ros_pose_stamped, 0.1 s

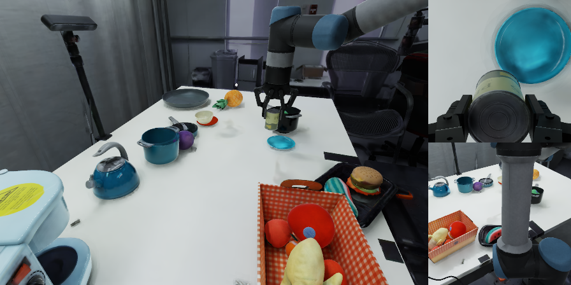R 528 -179 132, -1 0 -100, -99 -13 1, 40. Camera 503 538 425, 26 -82 -50, -95 -30 0
pose: {position: {x: 0.5282, y: -0.1790, z: 0.1325}, orientation: {x: 0.751, y: -0.660, z: -0.004, w: 0.005}}
gripper: {position: 0.0401}

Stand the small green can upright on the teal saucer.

pose: {position: {x: 0.4865, y: -0.2197, z: 0.0834}, orientation: {x: 0.751, y: -0.660, z: -0.002, w: 0.005}}
gripper: {position: 0.0004}
